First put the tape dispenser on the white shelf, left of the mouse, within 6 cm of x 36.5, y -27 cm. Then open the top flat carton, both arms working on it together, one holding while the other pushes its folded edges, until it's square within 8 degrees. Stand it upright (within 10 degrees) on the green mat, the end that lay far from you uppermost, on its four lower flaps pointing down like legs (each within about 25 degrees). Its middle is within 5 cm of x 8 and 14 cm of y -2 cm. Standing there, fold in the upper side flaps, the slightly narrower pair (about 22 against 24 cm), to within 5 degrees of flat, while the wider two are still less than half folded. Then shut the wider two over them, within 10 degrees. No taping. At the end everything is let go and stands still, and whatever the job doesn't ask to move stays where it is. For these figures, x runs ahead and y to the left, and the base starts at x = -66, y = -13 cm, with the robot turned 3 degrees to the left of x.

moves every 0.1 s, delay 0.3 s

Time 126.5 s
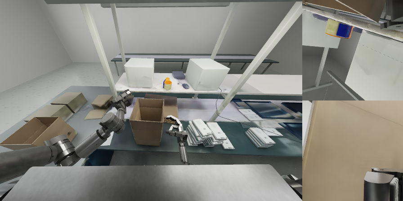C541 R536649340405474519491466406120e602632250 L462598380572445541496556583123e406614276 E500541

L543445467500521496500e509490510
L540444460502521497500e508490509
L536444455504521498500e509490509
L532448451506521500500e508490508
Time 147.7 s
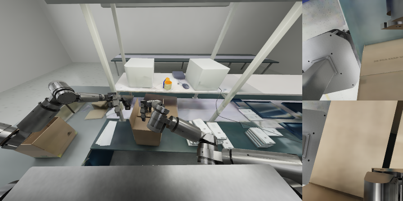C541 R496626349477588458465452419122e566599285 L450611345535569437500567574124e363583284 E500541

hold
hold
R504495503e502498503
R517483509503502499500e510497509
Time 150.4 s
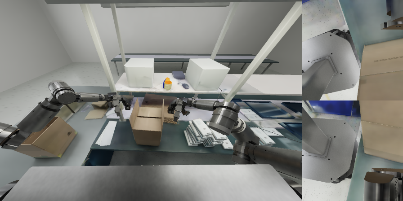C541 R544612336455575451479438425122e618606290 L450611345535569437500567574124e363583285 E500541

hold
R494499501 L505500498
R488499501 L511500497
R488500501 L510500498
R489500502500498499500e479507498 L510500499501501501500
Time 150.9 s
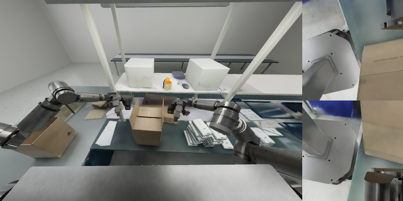C541 R543612336455574450480437425122e618606290 L450611345536569437500567574124e363583285 E500541

R488501503500497499500e477509497 L513501499
R488501502 L511501499500502500500
R490501503501498500500 L510501500500503500500
R489502504501496499500 L513501501500503501500e515508505
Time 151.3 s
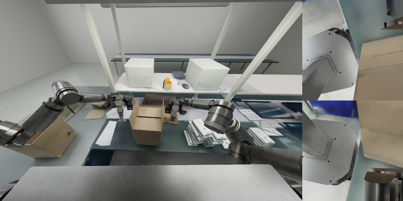C541 R538612336456574449481437424122e612607290 L455611344535570437500567574124e366583287 E500541

R491502503500497499500e485504498 L512501501501503501500e514508504
R490502503500497500500e483506496 L512503500501503500500
R487503504500497500500 L513504500500504501500
R491503503500497499500 L511503500500503501500
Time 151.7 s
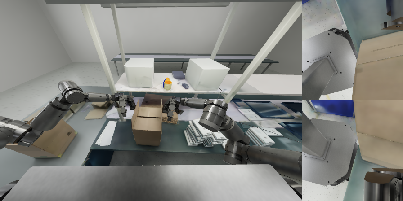C541 R534612338459575448483438423121e608607290 L460611344531570436503567575124e371585289 E500541

R491504502500497499500 L510503500501503500500
R489506503501497500500e488505496 L511506500501504500500
R492505503501497500500e487506494 L510505500
R491506502500497500500 L509506500500502501500
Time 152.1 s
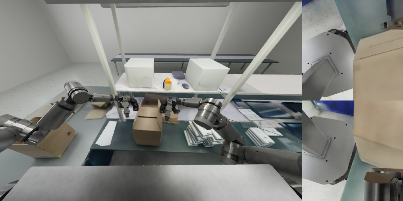C541 R530614339462576447486438423121e604608290 L464613344527571435506566575124e375587290 E500541

R490508502500497499500 L509508500500503501500
R492506501500497499500 L508507499500503500500
R493506501501497499500 L508507499501503500500e502496502
R492507501e489505494 L509507499501503501500e502495503
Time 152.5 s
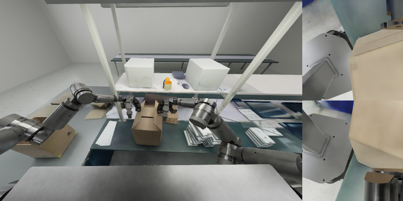C541 R525616341465577446489439421121e600610288 L468615345524572435508566575124e378588291 E500541

R493505500500498500500e488505493 L507505499
R493504499 L507505498500502500500
R494504500500498500500 L506505497
R495505500 L506505498500501500500
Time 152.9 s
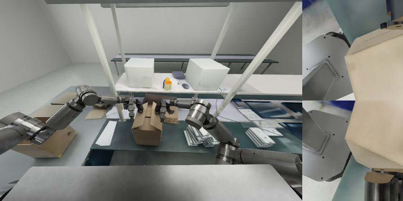C541 R522619341468578445491440420121e598610287 L472619344520573434511565575124e380587292 E500541

R497503499e492503495 L504503499
R497502499500499499500e491503495 L503502498e498493502
R496502499 L504503498500501500500e498493502
R497502499 L504503498501502501500
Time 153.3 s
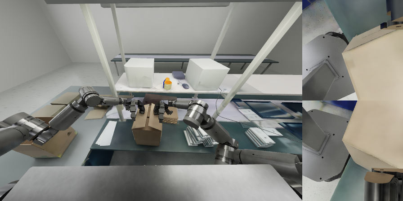C541 R520621341470578445493440420121e596611287 L474620344519573434512565575124e382588292 E500541

R497502499500499500500 L504503498
R497502499 L504502498
R497502499e493504495 L503502498500501500500
R498502499501499500500e492504494 L503502498
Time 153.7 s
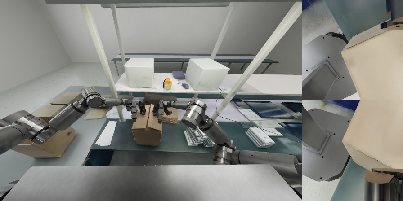C541 R519622340471578444494440420121e593612285 L476622343517573434513565575124e382587292 E500541

R497501499 L503502499
R498502499 L503502499
R498501500 L502502499500501500500e498495502
R499501500 L501501499e498494502
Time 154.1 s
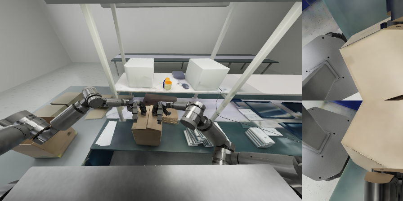C541 R517623340472578444495441420121e591613284 L477623342516574434514564575124e382587293 E500541

R499501499500499500500 L501500499
R498501500e493501496 L502501499
R498501500e492502496 L502501499
R498501499 L502501499
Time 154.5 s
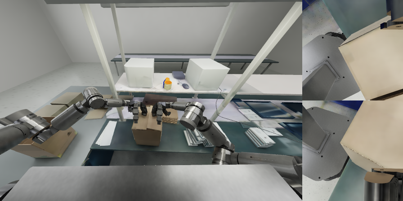C541 R517624340472578444495441419121e591613283 L478624342516573434514564575124e383586293 E500541

L502502499500501500500
R499501500500499500500 L502502499
R498501500 L502501499
R498501499 L502501499
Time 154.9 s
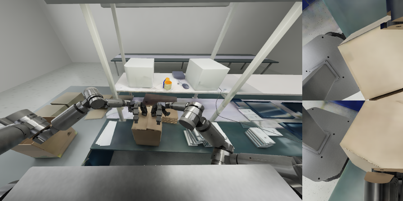C541 R516624339472578444496441419121e589614282 L479624342516574434514564575124e383587293 E500541

R499501499e493501496 L502501499
R499501500e493501496 L502501499500501500500
hold
hold
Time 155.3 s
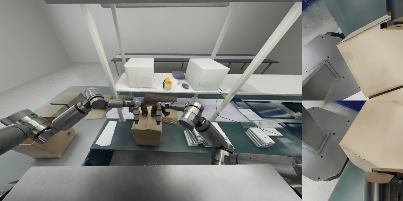C541 R515624339473578444497441419121e589614282 L479625341515574434515564575124e383587293 E500541

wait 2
R504495499 L496495500
R508491499 L493490501
R509490499 L492489501
R508490499 L492489501
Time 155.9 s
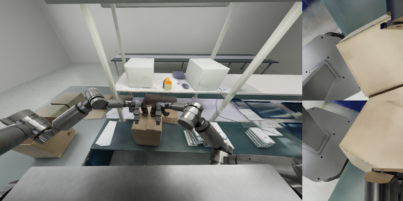C541 R515624339472578444497441419121e588614281 L480625341515573434515564575124e383587293 E500541

R508490499 L492489501
R509489499 L492489501
R509489499 L492489501
R508490499 L492489501
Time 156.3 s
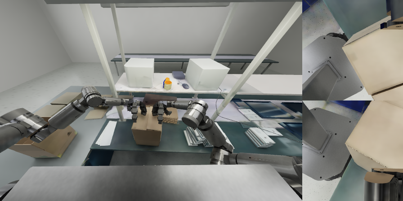C541 R519620339472578444497441419121e589613283 L477620341515573434516565575124e381584293 E500541

R504495499 L496493501
L499498501
hold
hold
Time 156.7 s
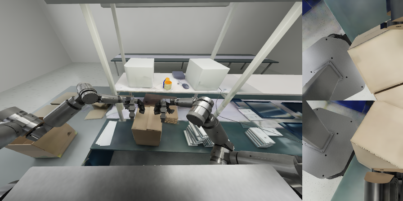C541 R522616338472578444497441419121e590612284 L474616342515573434516564575124e379582293 E500541

hold
hold
hold
hold
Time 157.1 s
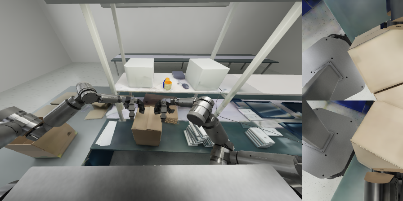C541 R522616338472578444497441419121e590612284 L473615342515573434516564575124e379582294 E500541

hold
hold
hold
hold
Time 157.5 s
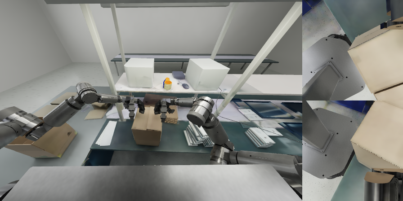C541 R522616338472578444497441419121e590612284 L473615341515573434516564575124e379582294 E500541

hold
hold
hold
hold
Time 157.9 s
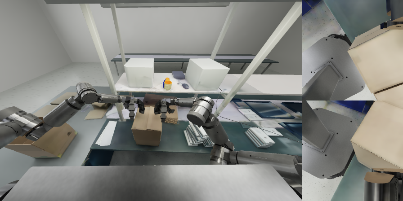C541 R522616338472578444497441419121e590612284 L473615341515573434516564575124e379582294 E500541

done
